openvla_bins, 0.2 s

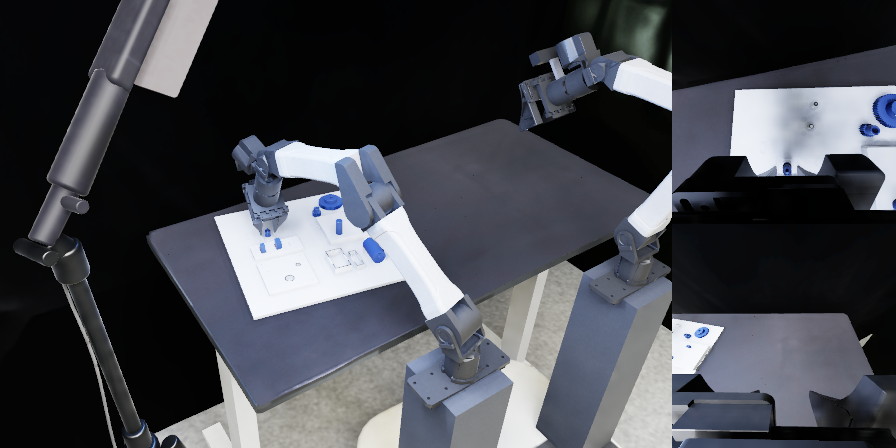R 472 -238 1446, -41 15 90, 84 -32 44, 74. L -161 14 1431, -18 42 89, 93 -22 30, 30. Camera 886, 0 -81 -58

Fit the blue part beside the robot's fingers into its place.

128 128 128 128 128 128 255 133 106 118 134 127 130 97
